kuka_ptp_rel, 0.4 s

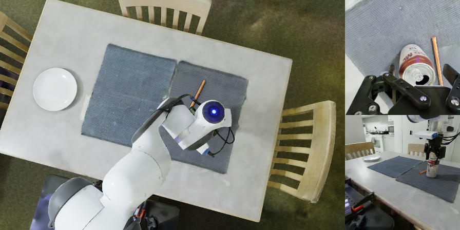R joints -12 29 -15 -112 12 141 -8, 551 -277 104, 0 1 -100, 48 88 1, 88. Camera 391 -190 1253, 14 3 -99, 26 -97 1

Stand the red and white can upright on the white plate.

PTP_REL {A1 -0.01, A2 0.01, A3 0.06, A4 -0.06, A5 -0.01, A6 0.11, A7 -0.01}
